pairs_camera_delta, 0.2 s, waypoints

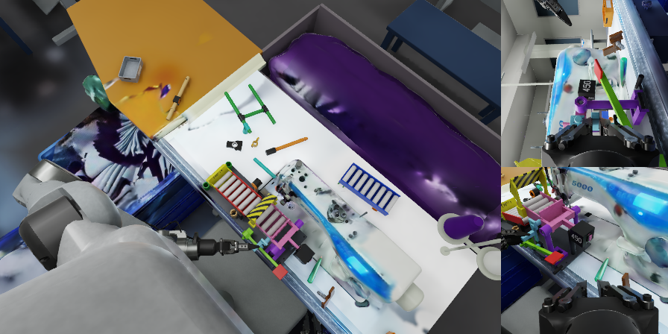R 160 398 879, 5 -47 88, 100 7 -2, 18. L 18 241 991, 100 0 3, -2 32 95, 12. Camera 1086, 0 -34 -94

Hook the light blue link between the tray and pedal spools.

R: position x=+0 y=+0 z=+0 rotation rx=+0.0 ry=+0.0 rz=-0.1 grip=+1 | L: position x=+0 y=+1 z=+4 rotation rx=-0.3 ry=+0.1 rz=+0.1 grip=-12
